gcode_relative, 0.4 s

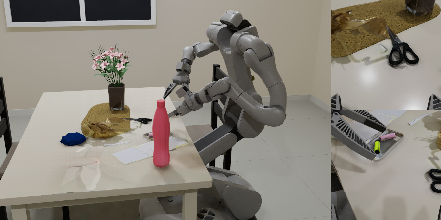R 193 -274 112, 50 58 -64, 75 -66 -1, 119. L 311 -102 73, 49 -65 -59, -79 -61 1, 102. Camera 964 1689 811, -32 -88 -34, -94 34 0

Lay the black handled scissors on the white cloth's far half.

T1 G91 G1 X0.9 Y-0.1 Z1.8 A0.2 B-0.1 C-0.1 S120.0
T2 G91 G1 X3.4 Y-85.7 Z-6.7 A0.5 B0.0 C4.1 S102.4
